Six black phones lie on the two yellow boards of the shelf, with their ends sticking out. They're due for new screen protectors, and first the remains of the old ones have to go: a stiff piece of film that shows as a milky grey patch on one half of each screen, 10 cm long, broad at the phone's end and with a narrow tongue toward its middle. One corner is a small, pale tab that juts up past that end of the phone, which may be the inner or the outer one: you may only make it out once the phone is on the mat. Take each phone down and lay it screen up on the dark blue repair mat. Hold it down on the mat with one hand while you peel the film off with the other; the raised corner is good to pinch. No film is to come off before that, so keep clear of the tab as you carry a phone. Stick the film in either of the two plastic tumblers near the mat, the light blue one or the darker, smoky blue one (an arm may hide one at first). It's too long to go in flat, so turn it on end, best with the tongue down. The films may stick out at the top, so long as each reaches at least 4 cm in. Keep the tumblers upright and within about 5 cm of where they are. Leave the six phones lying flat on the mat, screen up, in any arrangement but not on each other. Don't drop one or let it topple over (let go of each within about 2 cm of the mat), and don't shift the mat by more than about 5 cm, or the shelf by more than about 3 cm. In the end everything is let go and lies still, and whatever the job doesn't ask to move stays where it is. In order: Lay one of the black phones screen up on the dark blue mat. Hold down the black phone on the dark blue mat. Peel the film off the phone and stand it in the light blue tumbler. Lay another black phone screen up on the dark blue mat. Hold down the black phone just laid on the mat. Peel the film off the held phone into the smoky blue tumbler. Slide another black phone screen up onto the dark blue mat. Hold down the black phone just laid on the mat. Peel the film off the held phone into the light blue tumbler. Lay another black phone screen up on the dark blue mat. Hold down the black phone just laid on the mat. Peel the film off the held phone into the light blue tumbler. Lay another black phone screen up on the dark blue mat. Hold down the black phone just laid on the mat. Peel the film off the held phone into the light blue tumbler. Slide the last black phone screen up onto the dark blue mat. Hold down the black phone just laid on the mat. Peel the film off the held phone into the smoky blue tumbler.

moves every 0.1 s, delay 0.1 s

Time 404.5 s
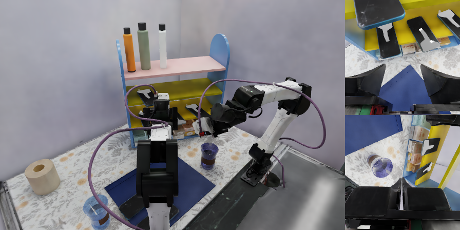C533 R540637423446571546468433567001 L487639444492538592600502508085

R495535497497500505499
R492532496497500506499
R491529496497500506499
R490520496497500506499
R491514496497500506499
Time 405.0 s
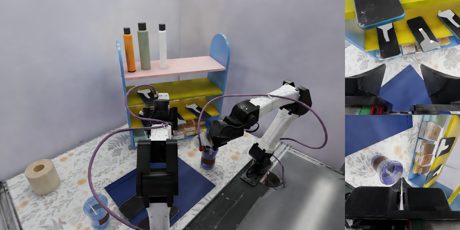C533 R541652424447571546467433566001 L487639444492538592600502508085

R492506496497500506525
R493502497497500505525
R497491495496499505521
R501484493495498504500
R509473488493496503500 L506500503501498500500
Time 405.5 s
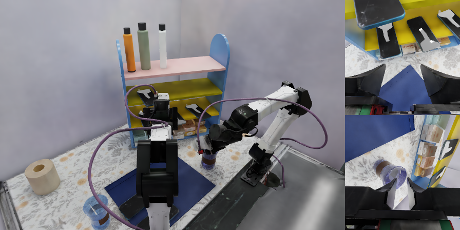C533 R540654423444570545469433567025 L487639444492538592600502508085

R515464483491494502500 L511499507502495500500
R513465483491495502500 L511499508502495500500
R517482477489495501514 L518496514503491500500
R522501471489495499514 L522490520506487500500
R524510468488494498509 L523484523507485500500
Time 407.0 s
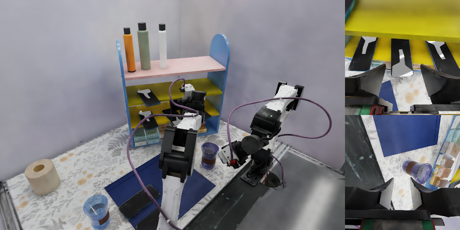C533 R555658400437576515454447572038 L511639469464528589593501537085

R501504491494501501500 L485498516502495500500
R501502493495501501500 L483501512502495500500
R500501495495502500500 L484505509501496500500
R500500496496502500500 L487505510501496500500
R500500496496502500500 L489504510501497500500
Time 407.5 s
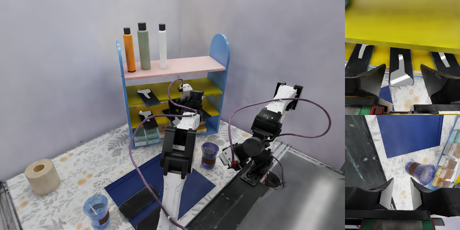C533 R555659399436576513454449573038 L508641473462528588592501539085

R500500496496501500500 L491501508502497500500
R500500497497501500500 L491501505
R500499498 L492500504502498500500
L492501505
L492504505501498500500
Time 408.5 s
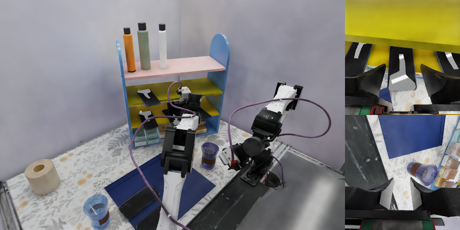C533 R555659398436576512455451575038 L507646475461529587591502540085

L494497503
L495496503
L496496503
L498496502
L500495501
L500496500
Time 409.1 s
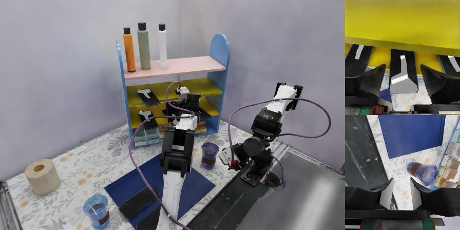C533 R555659398436576512455451575038 L505646476460529587591502541085

L500497500
L500498500
hold
hold
hold
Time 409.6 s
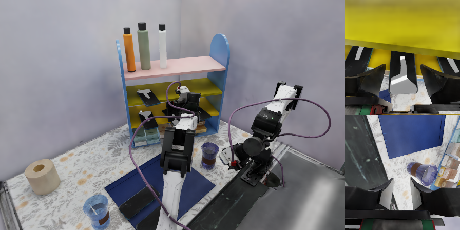C533 R555659398436576512455451575038 L505645476460528587591501541085

hold
L499508499501498500500
L498516499501497500500
L498523499501497500500
L499532498
L500533498
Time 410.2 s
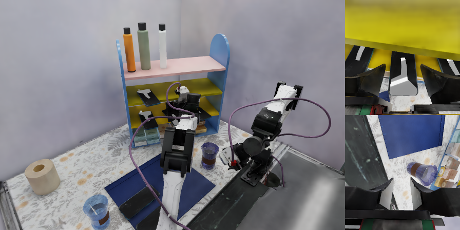C533 R555658398436576512455451575038 L505646477458525587590499543085

L502531498
L502523498498500500495
L502518497498500500495
L502514497498500500471
L502515496497500500474
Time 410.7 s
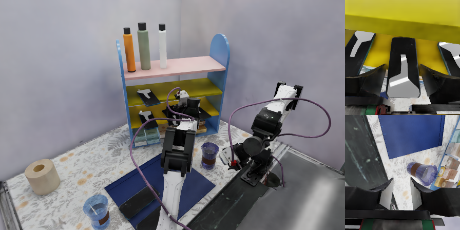C533 R555658398436576512455451575038 L504651477458525587590499544077

L501512496497500500477
L502509496497500500477
L502499495497500500477
L503490494497500500490
L506481486497500500490
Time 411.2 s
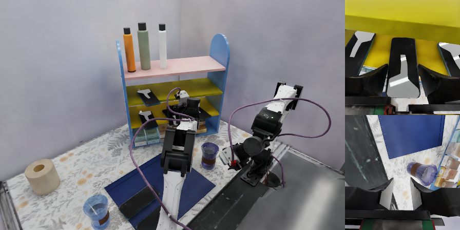C533 R555658398436576512455451575038 L504650477458524587590499544074

L509472479
L514471466498501500490
L520470455498502501490
L520470457
L522470458503504499490
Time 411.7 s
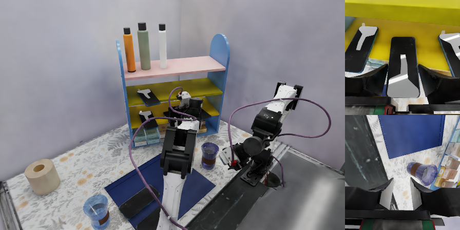C533 R555659398436576512455451575038 L507650469458529586590503543074

L520472459505504498490
L517474457505504498490
L513473456507507497490
L509476455508511497490
L505479454508513496490
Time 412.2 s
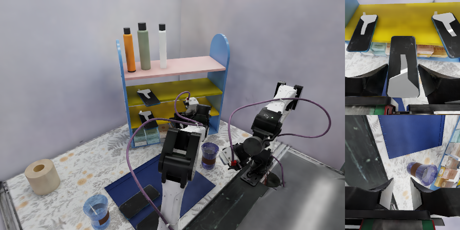C533 R555658398436576512455451575038 L513650453463532587593506537074

L506476470508511496490
L503475476509514496490
L498478476510517496490
L493487467508520497490
L489487465508522497490
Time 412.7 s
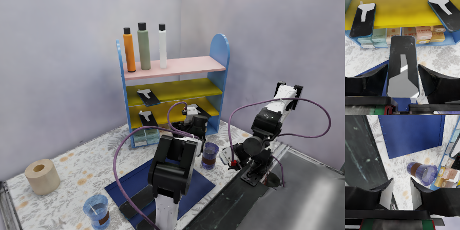C533 R555658398436576512455451575038 L512654437476534591597505524074

L491483468510523496490
L498482473511523496490
L504485471511525497490
L508487470511528497490
L509487474510525498490
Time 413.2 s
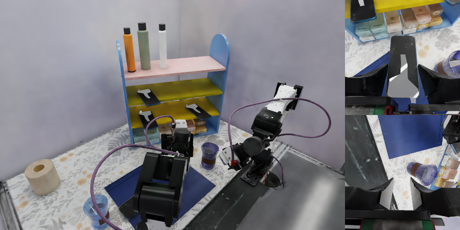C533 R555658398436576512455451575038 L504660421499535593600501501074

L513487472510526498490
L518487470510528498490
L519488474510525498490
L522490471509526498490
L526491470510528499490
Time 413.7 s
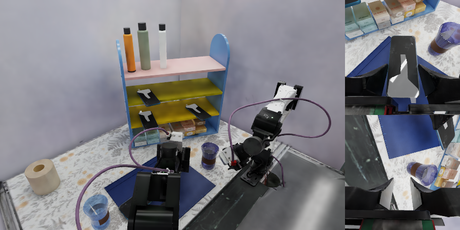C533 R555658398436576512455451575038 L505664410522535591598497478074

L525491474509525499490
R498501495498499500500 L528492471509525499490
R495502490496498500500 L532492471509526499490
R495503489496498500500 L530493473509524499490
R490505478491496500500 L530499472508525499490
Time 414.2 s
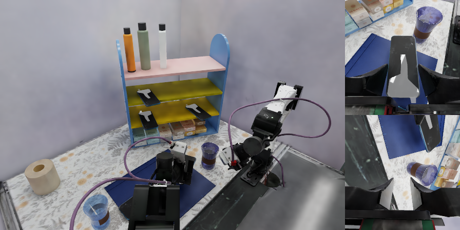C533 R555658398436576511455451575038 L512667399542534584590496457074

R486508468488494500500 L531504472509525498490
R487508469488494500500 L526503477508522499490
R486509465487493500500 L522507481508519499490
R486510466486492499500 L518506488508517499490
R487511467486492499500 L516508490508515499490
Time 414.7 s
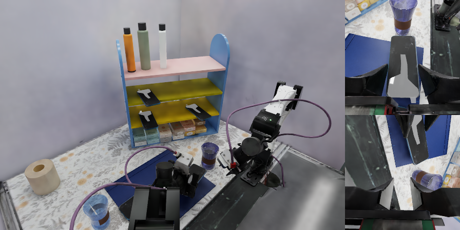C533 R551659389435576499452460578038 L519674391559532574579495439074

R490511473489493499500 L513504492507512499490
R492512476491494499500 L511500495508510499490
R494514479493494498500 L509497498509509498490
R495515482493495498500 L508500497508509498490
R496515484494495498500 L507501496507508498490
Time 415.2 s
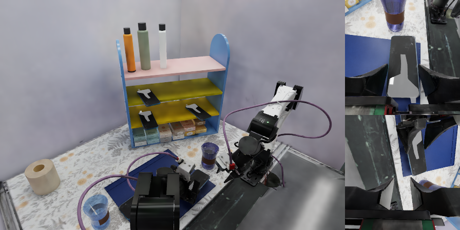C533 R547660382434574488448467579038 L521679389564532570575495434074

R497513486494496498500 L506497497507507499490
R497513486495496498500 L507495498508507499490
R497513487495496498500 L506496497507507499490
R498513488496496498500 L506499496506507499490
R499513491497496498500 L506497495505507499490
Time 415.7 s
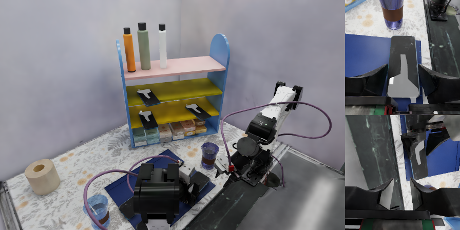C533 R546661378435574482446471579038 L521683390566530569574495432074

R500513494498497498500 L506494496506506499490
R501513496498497498500 L506491496506506499490
R501513497499498497500 L505492496505506499490
R502512497499498497500 L506493495504506499490
R502512497499498498500 L505494495504505499490
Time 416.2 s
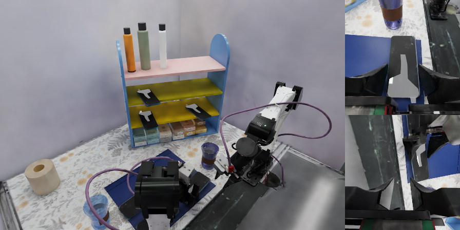C533 R545661376435573480445473579038 L521683390566529569573497431074

R502510498 L505494495503505499490
R501507499 L504495496502503499490
R499501498 L502496499
R499499498 L501497500
L500497501
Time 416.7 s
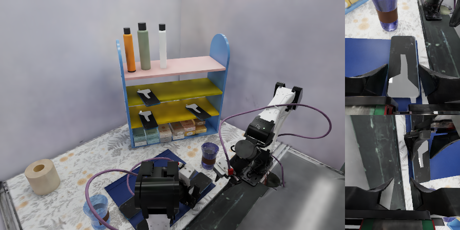C533 R546664376437574478443475578038 L523682388570527566569497428074

L500498501
hold
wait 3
L500504501498500502490
L501508502496500504490
L501513502495500505490
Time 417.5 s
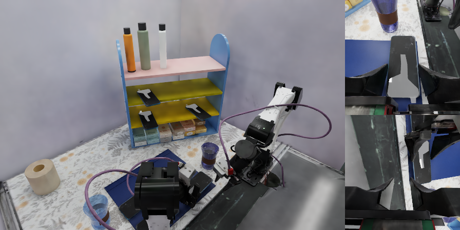C533 R545664376437574478443475578038 L523682388570527566569498428074

L500517504495499505490
L501517505496499504490
L500518505497499503490
L500513506498499502514
L499508506
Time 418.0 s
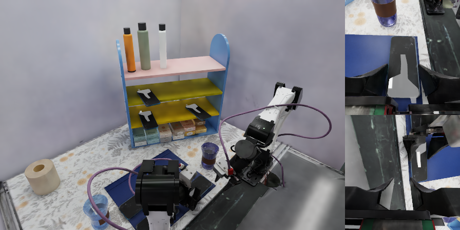C533 R545664376437574478443475578038 L523686388569531565569498428074

L499507504498499501512
L499505504497499501500
L499497503496499501500
L499488502496499501500
L499477501493496499500
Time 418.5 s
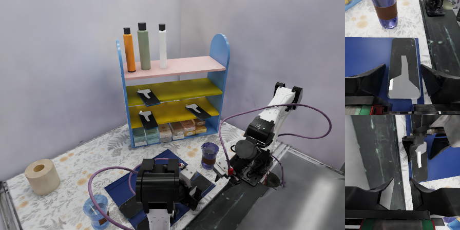C533 R545664376437574478443475578038 L523683389569529566569501428086

L498472499488493497500
L495486493479489494486
L492501486471486491486
L489519480465483489474
L486526478464482488483
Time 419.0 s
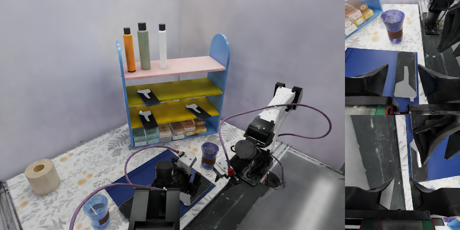C533 R546664376437574478443475578038 L522668390566525571574496433070

L485524480466481487475
L483521481467480487485
L483521481468479486482
L483519480468479486491
L483518480469479486491
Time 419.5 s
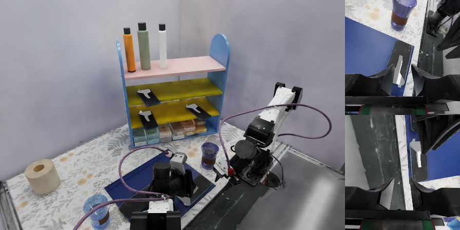C533 R545664376437574479444474578038 L518670384557536574582468452037

L483518479469480486500
L484516480470480487500
L485514480470480487500
R494502502499499500500 L485513480470480486500
R489504504497498499500 L485512479470480486500
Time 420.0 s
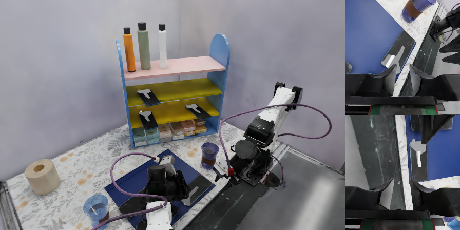C533 R545664376437574479444474578038 L513672378547548574582445484031

R479509508493496499500 L485513478470480486500
R471513509489493498500 L486512477471481486500
R465516507486489499500 L488512477472482487500
R461515502484485500500 L489511478474483487500
R465511495484483502500 L493510480477486489500
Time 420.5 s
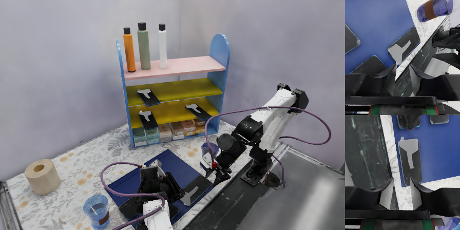C533 R535670386439576476446483582038 L507673373540559570573433515031

R466508492484483503500 L494511482477486489494
R470505491484483504500 L497511484478487489494
R472504492485485504500 L497511486479487490500
R480498490488487505500 L498510488482490492500
R485498487490488506500 L500513493484491494500
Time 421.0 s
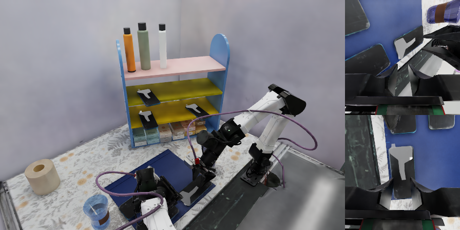C533 R525678389445574461439495579038 L506675369538565566562430534025

R488497486491489506500 L502515496485492494500
R489501489492492505500 L503516499486492495500
R491504492493493503500 L504515500488493496500
R494504493494494503500 L504513500490494497500
R496503493494494503500 L503513500491495498500
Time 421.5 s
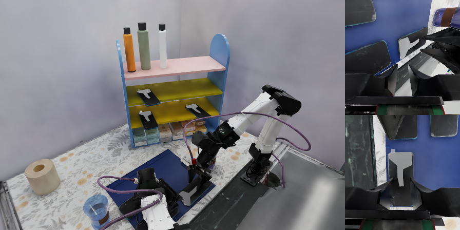C533 R522679388445570455435497576038 L507678370537569562556430545025

R498504493495495503500 L503515499491495498500
R499504492495495503500 L504517499491496498500
R499504493496495503500 L504517498491496499500
R499501493496495502500 L502516495491497499500
R498499493496495502500 L500514494492497500500
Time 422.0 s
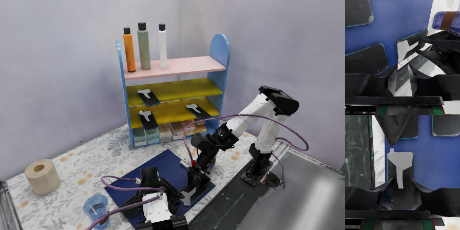C533 R522682388445570454434498575038 L509679372537569562553430547025

R499497493496496502500 L499513493492497500500
R499497493496496502500 L499513492492498500500
R499496493496496502500 L500513491492498500500
R499496494496496502500 L501512491493499500500
R499497495496497502500 L501509492494499500500
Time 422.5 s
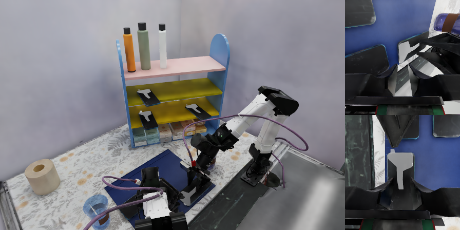C533 R521681387445568452433498574038 L508681372535571561552431550025

R500499496497498501500 L501506493495500500500
R500500498 L500504495497500499500
L500501497
hold
hold
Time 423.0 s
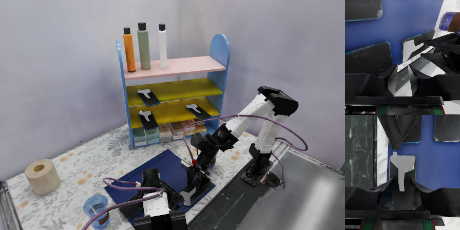C533 R521681386445566449431500573038 L509682370535574558552433553025

hold
hold
L502499500
L501499500
L501499500
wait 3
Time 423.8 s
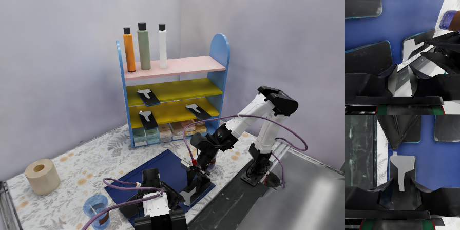C533 R521681386445566449431500573038 L509682370536574557552433553025

hold
L499499501
L499499502
R499503498 L499499502
R498506496501502500500 L499499502
R497511497 L502501502500501501500
R497513497 L505504501500502502500
R501513499501502500500 L507506504
R504511499501502498500 L507508506
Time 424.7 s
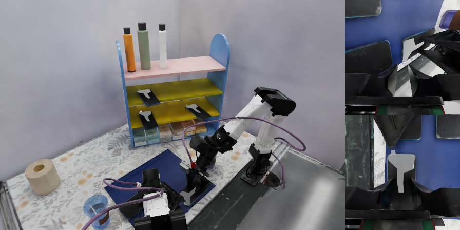C533 R521684387445567450432499573038 L510682370537573557552433552025

R513517502502502493500 L505509507499499501495
R519523504504503490500 L503508508499498501495
R523527505504503488500 L502505508
R527530507505503486500 L502505507
R530533507505503484500 L501504506
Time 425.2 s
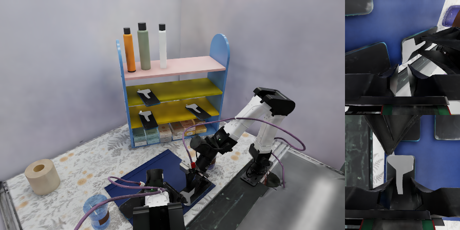C533 R520684386444566450432498574038 L512685371538574556554433551021

R533535508506503483500 L500505505
R535537509506503482500 L500505504
R537539510507503481500 L500505503
R538540510507503480500 L500505503
R540542511508503479500 L500505503
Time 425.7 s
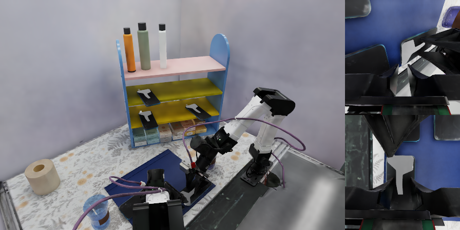C533 R520684386444566450433498574038 L512685372538573556554433551021

R542543512508503478500 L500505503
R541543512508503478500 L500504502
R541543512508503478500 L500503502
R541542512508503478500 L500503502
R541542511508503478500 L500503502
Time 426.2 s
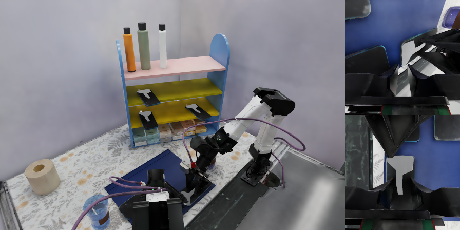C533 R520684386444566450433498574038 L512686372538573556554433551021

R541542511508503479500 L499503501
R541542512508503478500 L499502501
R541542512508503479500
R541542511508503478500
R541542512508503478500
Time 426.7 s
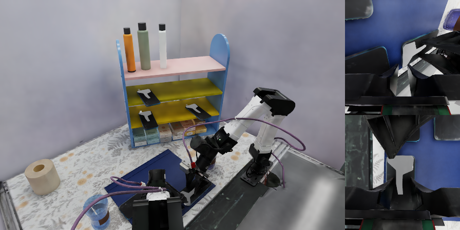C533 R520684386444566450433498574038 L512687373536574557553434553021

R541542512508503478500
R541542512508503478500 L499501499500500500489
R541542511508503478500 L499502498500500500489
R541542511508503478500 L499502498500500500483
R541542512508503478500 L499501499500500500490
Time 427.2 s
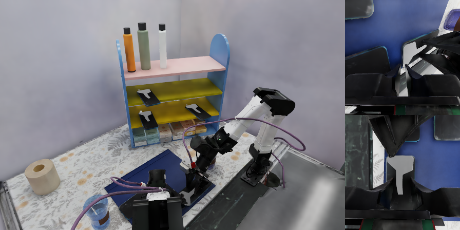C533 R520684386444566450433498574038 L512687372536574557553434553004

R541542512508503478500
R541542512508503478500 L498501499
R541542511508503478500 L498501499
R541542512508503478500 L498501499
R541542512508503478500 L499498499
R541542512508503478500 L500495499
R541542511508503478500 L501490500
R541542511508503478500 L502485501
R541542512508503478500 L502480502
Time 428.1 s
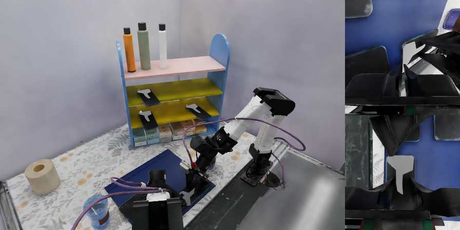C533 R520684386444566450433498574038 L512686372537574557553433553001

R542543512508503478500 L503477503
R542543512508503478500 L501475502
R542543512508503478500 L499473500
R542543512508503478500 L496472497
R542543512508503478500 L494472494
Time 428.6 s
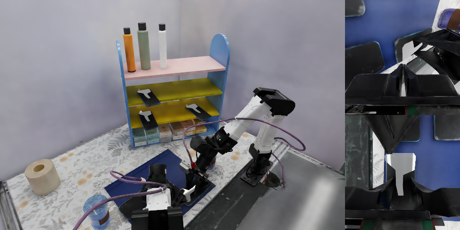C533 R520684386444566450432498574038 L513680373536574556554434553001

R541543512508503478500 L492476491
R541542512508503478500 L491478490
R541542512508503478500 L495483490500503498500
R541542512508503478500 L498484492501504498500
R541542512508503478500 L502487495501504498500
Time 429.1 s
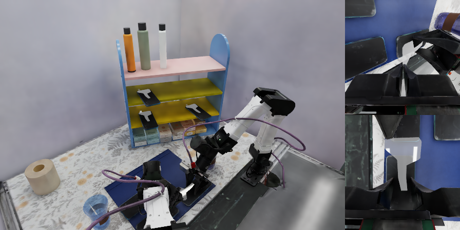C533 R520684386444566450432498574038 L508675369533576556553436555001

R541542512508503478500 L503487498502504498500
R541542512508503478500 L503486501503503497500
R541542512508503478500 L503486503503502497500
R542542512508503478500 L503486504503502497500
R541542511508503478500 L503486504503502498500
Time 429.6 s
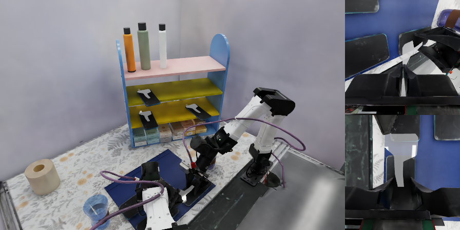C533 R520684386444566450432498574038 L508675368534576555554436555001

R542543511508503478500 L503488503503502498500
R541542512508503478500 L502492501
R541542512508503478500 L501497500
R541542512508503478500
R542543512508503478500
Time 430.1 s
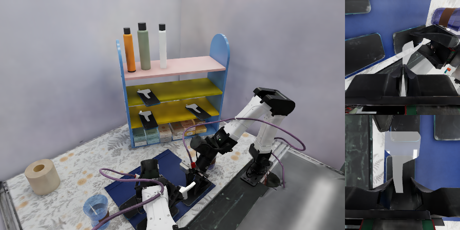C533 R520684386444566450432498574038 L509671369537574556554434552001

R541542512508503478500
R541542512508503478500
R542542512508503478500
R541542512508503478500 L496497496499500502500
R541542512508503478500 L492493493498501505500
R530531507506502484500 L483484485495503510500
R518520503503501490500 L475478479492505514500
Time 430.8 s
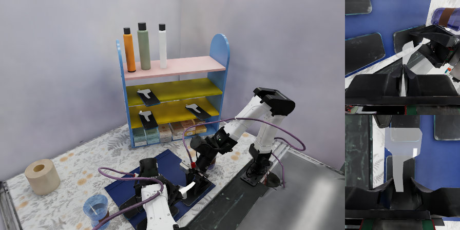C533 R520684386444566450432498574038 L507669368536575555556435552001

R509506500502501495500 L466476474489506519500
R501493496500500499500 L462480470485507522500
R508483502499505500500 L461486469481508523500
R513472508498510501500 L460489470480509524500
R516461515497516503506 L460491473480509524500
